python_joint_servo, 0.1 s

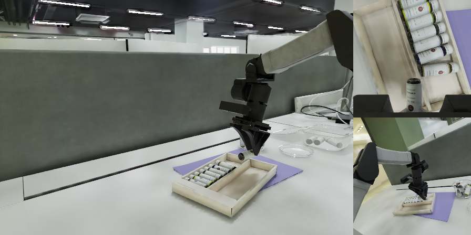R joints -6 139 119 -70 -18 -90, 469 -39 76, 4 31 -95, 99 -11 0, 20. Camera 56 535 330, 80 -56 -21, -57 -82 -3
arm.servo_j([-0.107, 2.422, 2.072, -1.218, -0.318, -1.572])
arm.gripper.move(0.020)

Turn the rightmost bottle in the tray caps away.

arm.servo_j([-0.120, 2.434, 2.073, -1.322, -0.327, -1.828])
arm.gripper.move(0.008)
